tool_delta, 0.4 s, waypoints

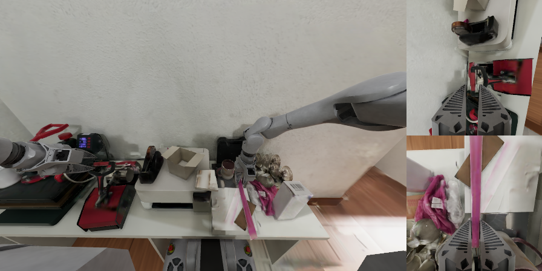R 215 632 465, 0 100 6, -100 0 4, 23. L -497 390 390, -4 77 64, 4 64 -77, 36. Base. Camera 703, 0 54 84, 100 1 0

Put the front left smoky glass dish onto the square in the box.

R501495501500500500525 L500500500500500500501 B500500500
